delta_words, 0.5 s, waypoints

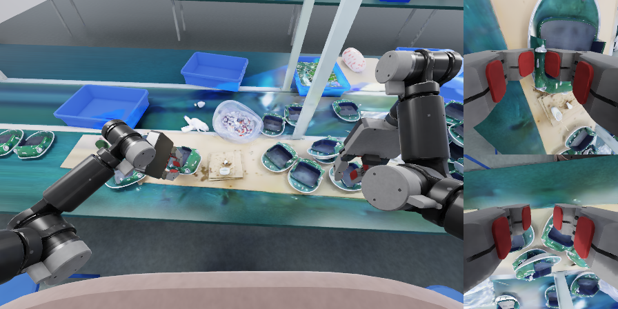R 417 618 379, 0 100 1, -99 0 16, 42. L -231 736 491, 11 93 35, 30 -37 88, 14. Base. Camera 808, 1 79 61, 100 -1 0

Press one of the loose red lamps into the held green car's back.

R right 0 close 1 L left 5 up 46 away 2 tipaway 0 close 1 B500500500
